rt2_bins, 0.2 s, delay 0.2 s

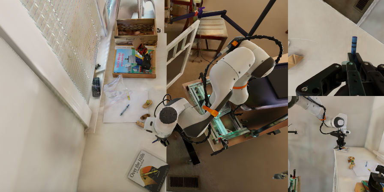R 504 171 68, 3 1 -100, -21 98 0, 7. Camera 657 392 1080, -13 -44 -89, -96 29 0

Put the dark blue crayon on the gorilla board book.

0 144 146 129 129 128 119 254
